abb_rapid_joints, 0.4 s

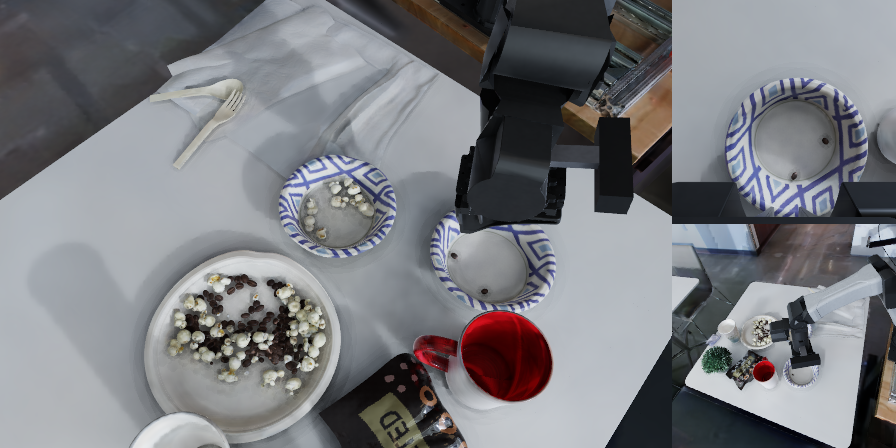R joints 33 122 102 -68 -15 -90, 353 232 80, -11 24 -96, 84 55 4, 21. Camera 648 329 578, -31 -34 -88, -74 67 0
MoveAbsJ [33.0,122.5,102.3,-67.5,-15.3,-90.1], vmax, fine, tool0;
g_MoveTo 20.9;

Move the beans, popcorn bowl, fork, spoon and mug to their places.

MoveAbsJ [33.4,128.8,101.2,-61.8,-15.3,-89.8], vmax, fine, tool0;
g_MoveTo 21.2;
